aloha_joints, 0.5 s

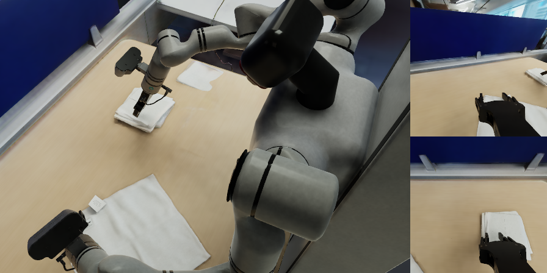R joints 58 110 -111 -51 -148 -64 216, 506 -120 69, 42 4 -91, 6 -100 -2, 36. L joints 2 -121 60 95 126 63 -129, 423 319 135, 79 -23 -57, -27 -96 1, 64. Camera -9 432 878, 27 -54 -80, -90 -44 0
[0.040, -2.119, 1.046, 1.664, 2.192, 1.091, -2.256, 1.00, 1.014, 1.924, -1.933, -0.893, -2.586, -1.122, 3.761, 0.57]

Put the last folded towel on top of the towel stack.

[0.040, -2.119, 1.046, 1.664, 2.192, 1.091, -2.256, 1.00, 0.618, 1.657, -1.896, -1.295, -2.483, -1.220, 3.652, 0.58]
